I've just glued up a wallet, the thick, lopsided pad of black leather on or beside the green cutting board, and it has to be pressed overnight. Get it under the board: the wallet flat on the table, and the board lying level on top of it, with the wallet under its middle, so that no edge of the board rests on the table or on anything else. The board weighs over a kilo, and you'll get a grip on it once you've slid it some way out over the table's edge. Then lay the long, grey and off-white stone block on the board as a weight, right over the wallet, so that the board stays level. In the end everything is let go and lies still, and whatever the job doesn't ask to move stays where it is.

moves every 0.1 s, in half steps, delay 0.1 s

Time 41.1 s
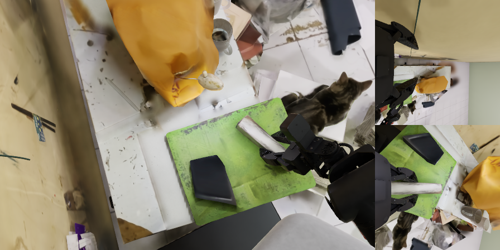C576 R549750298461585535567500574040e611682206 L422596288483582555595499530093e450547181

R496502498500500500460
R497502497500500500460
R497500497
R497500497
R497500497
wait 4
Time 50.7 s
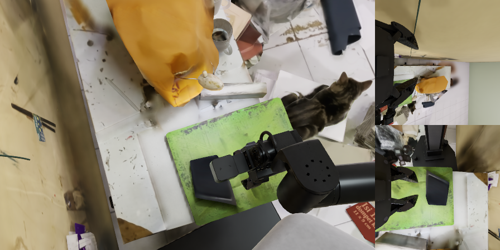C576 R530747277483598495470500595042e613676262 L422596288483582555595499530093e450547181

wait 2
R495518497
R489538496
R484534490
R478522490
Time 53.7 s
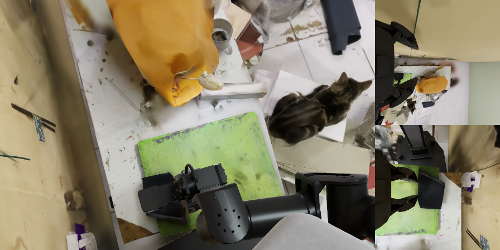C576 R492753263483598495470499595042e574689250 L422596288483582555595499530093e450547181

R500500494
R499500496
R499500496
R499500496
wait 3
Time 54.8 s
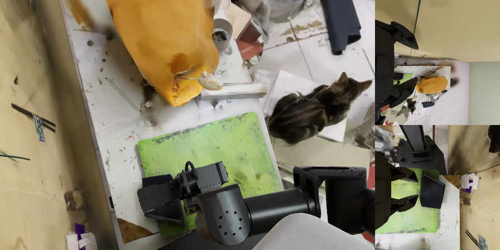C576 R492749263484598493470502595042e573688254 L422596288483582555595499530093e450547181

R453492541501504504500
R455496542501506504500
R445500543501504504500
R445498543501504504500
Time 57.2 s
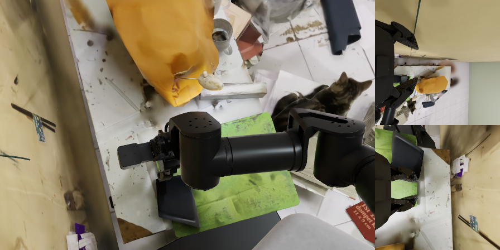C576 R478755283473596493474499596041e568675275 L422596288483582555595499530093e450547181

R568512499
R561512500
R554512501
R538512504
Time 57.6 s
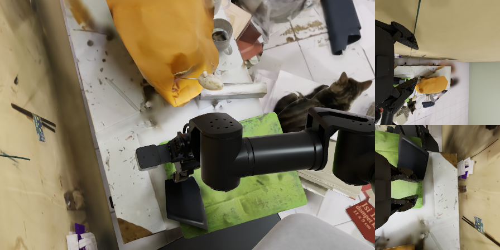C576 R486755282473596493474499596041e576675276 L422596288483582555595499530093e450547181

R534512502
R537512502
R537512502
R534512502
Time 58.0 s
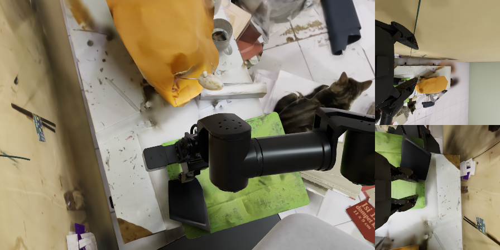C576 R489755282473596493474499596041e580676276 L422596288483582555595499530093e450547181

R532512503
R532512503
R534512502
R528512502
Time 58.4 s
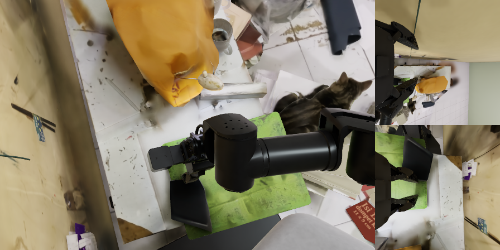C576 R492755282473596494474499596041e582676276 L422596288483582555595499530093e450547181

R521512503
R520512504
R520512504
R520512504
R520512504
R520512504
R520512504
R520512504
R520512504
R520512504
R520512504
R520512504
R520512504
R518486505
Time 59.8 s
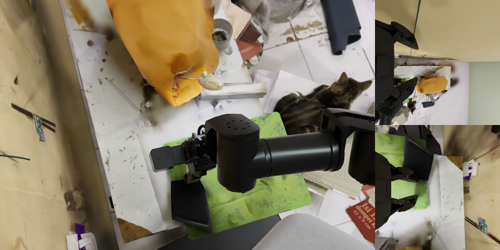C576 R492755282473596494474499596041e583675276 L422596288483582555595499530093e450547181

R518462508
R517454493500498503500
R528462478500498506500
R546484462500498503500
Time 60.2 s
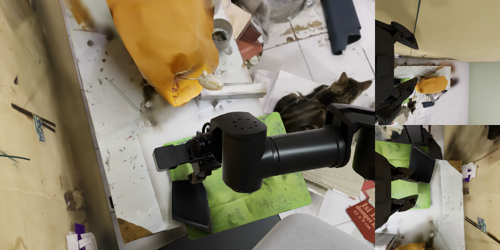C576 R498748279474596492473501596041e587674277 L422596288483582555595499530093e450547181

R548494455500496506500
R547500456
R547500459501498504500
R542498460500498506500
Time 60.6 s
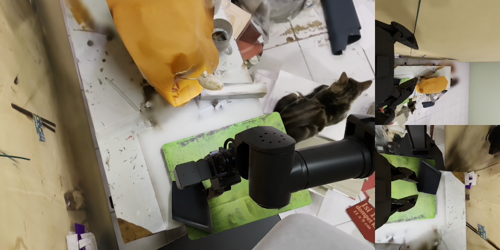C576 R507747269471595491470500596041e598675273 L422596288483582555595499530093e450547181

R540500467498498504500
R530498479
R524502485
R518506487503500503500
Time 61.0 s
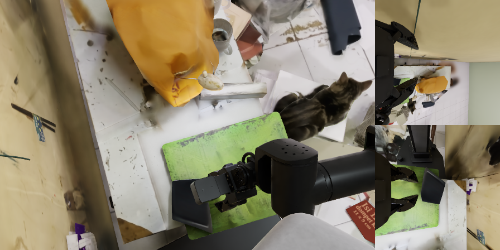C576 R513748262469594489469501595041e607675268 L422596288483582555595499530093e450547181

R516508491
R516506494
R510502496
R509502498
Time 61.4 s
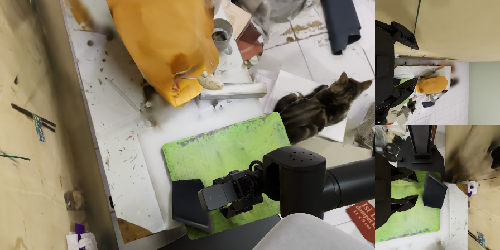C576 R516749259468594489469501595041e610675266 L422596288483582555595499530093e450547181

R508504501
R510504499
R508502501
R503500503
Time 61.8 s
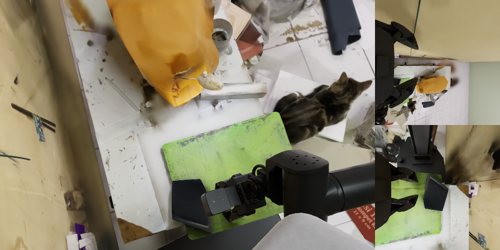C576 R517750257468594489469501595041e611675265 L422596288483582555595499530093e450547181

R501500507
R501498507
R501498507
R501500507
R501500507
R501500504
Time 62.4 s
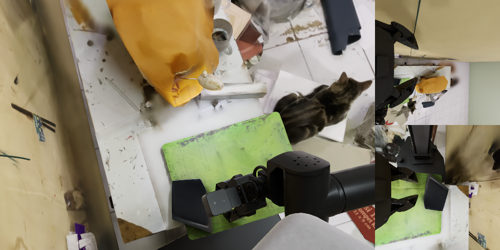C576 R517750257468594489469500595041e612675264 L422596288483582555595499530093e450547181

R501500504
hold
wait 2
R489512496
R478524493
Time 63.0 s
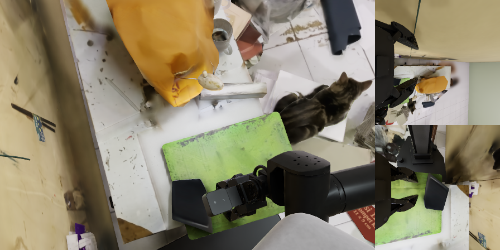C576 R517751258468594490470500595041e610675264 L422596288483582555595499530093e450547181

R468522488
R465516491
R463506495
R468500497
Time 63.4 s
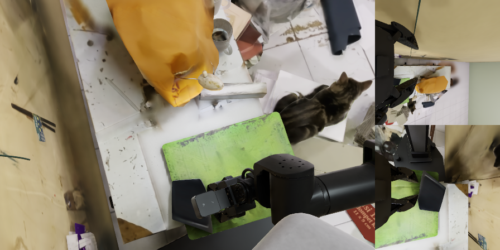C576 R510754257468594490470500595041e605678264 L422596288483582555595499530093e450547181

R470498497
R482498495
R486498493
R485500495
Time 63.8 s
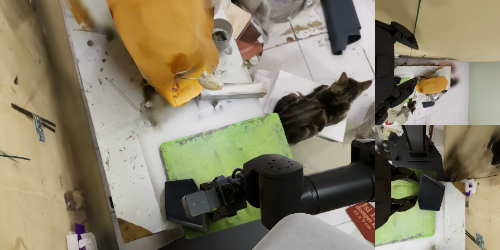C576 R507754257468594490470500595041e600680265 L422596288483582555595499530093e450547181

R482498495
R482498495
R485498495
R485498495
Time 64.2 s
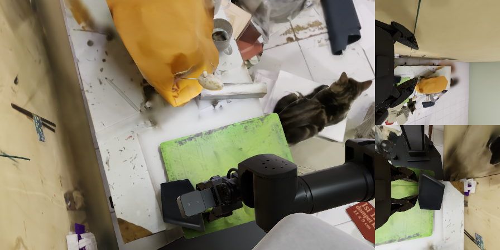C576 R504754257468594490470500595041e598680265 L422596288483582555595499530093e450547181

R489498494
R493498495
R498500494
R498500494
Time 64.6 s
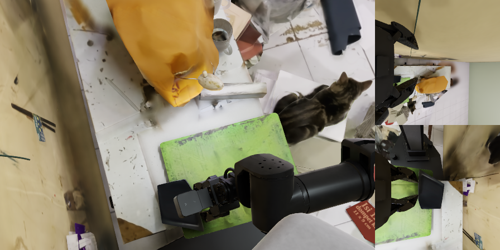C576 R503753257468594490470500595041e597680265 L422596288483582555595499530093e450547181

R498500494
R498500494
R498500494
hold
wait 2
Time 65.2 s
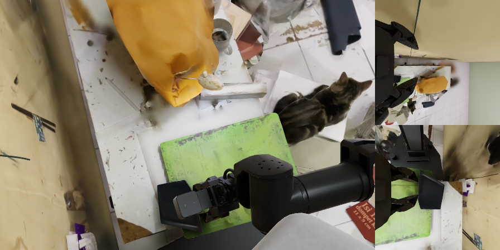C576 R502753257468594490469500595041e595681265 L422596288483582555595499530093e450547181

hold
R482496500
R463492503
R451492505
R453498507
R457500506
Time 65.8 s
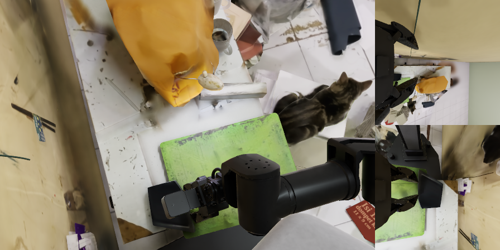C576 R494753257468594489469500595041e588682266 L422596288483582555595499530093e450547181

R463500506
R473500505
R486500505
R488500505
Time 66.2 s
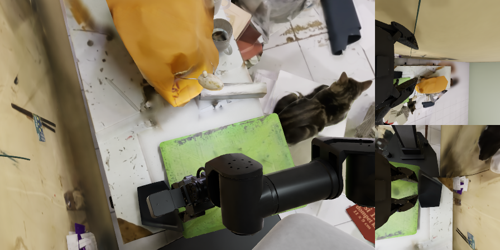C576 R488753257468594490469500595041e582682266 L422596288483582555595499530093e450547181

R487500503
R484498503
R487498503
R487500503
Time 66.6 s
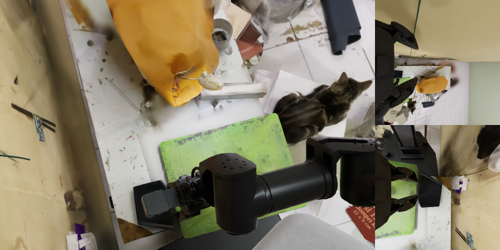C576 R486753257468594490469500595041e579682266 L422596288483582555595499530093e450547181

R487500503
R489500502
R495500504
hold
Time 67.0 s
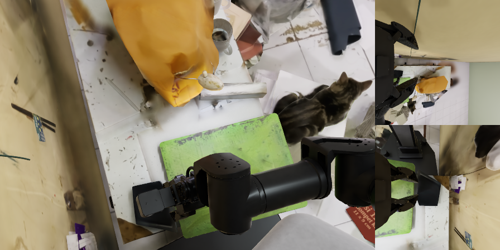C576 R483753258468594490469500595041e579682267 L422596288483582555595499530093e450547181

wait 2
R528472502507498505500
R554444503514496509500
R565454501518492514500
R568476502522486516500
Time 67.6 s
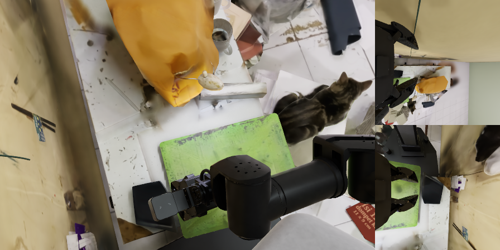C576 R490746259463593495467492594041e586681268 L422596288483582555595499530093e450547181

R564492497516488510500
R565492496515488511500
R568488502519486515500
R571496499516488510500
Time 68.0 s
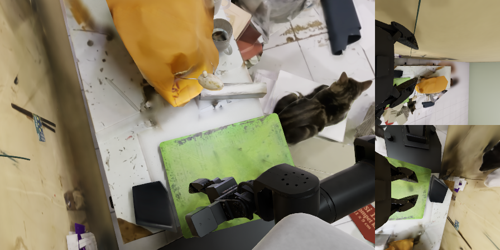C576 R502742260453588504460475588041e606675268 L422596288483582555595499530093e450547181

R568496496516488510505
R571492499520486514505e606426478
R572498498516488510500e592424478
R574498496514490509500
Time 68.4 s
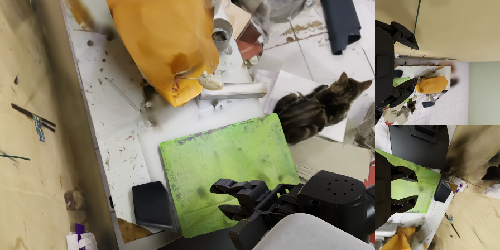C576 R516740260443581512455457578045e629659265 L422596288483582555595499530093e450547181

R574492502518488514500
R574498502518488508500
R575502501518488508500
R574498499519486513500
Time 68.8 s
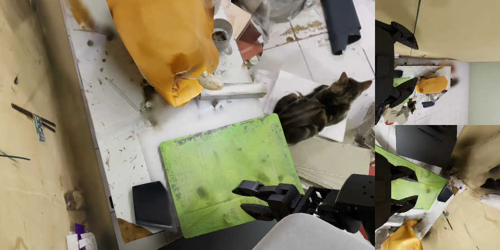C576 R528737260432572516454442567046e640642263 L422596288483582555595499530093e450547181

R572506500517490507500
R568506493519490510505
R569502487522488516505
R562512488514492507500
